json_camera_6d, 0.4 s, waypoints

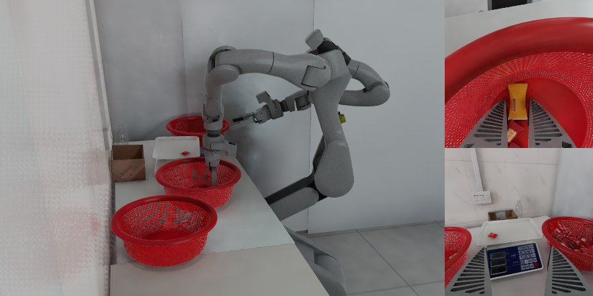R 53 -114 2196, -92 32 22, 11 -33 94, 119. L -36 170 1973, 0 94 34, 4 34 -94, 43. Camera 868, 0 -94 -34
{"right": {"position": [0.053, -0.114, 2.196], "rotation": [-0.375, -0.889, -0.263, 0.115, -0.327, 0.938], "gripper": 0.119}, "left": {"position": [-0.036, 0.170, 1.973], "rotation": [0.999, -0.011, 0.039, 0.041, 0.340, -0.940], "gripper": 0.043}}

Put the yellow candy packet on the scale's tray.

{"right": {"position": [0.053, -0.114, 2.196], "rotation": [-0.375, -0.889, -0.263, 0.115, -0.327, 0.938], "gripper": 0.119}, "left": {"position": [-0.036, 0.177, 1.976], "rotation": [0.999, -0.012, 0.040, 0.041, 0.340, -0.940], "gripper": 0.043}}
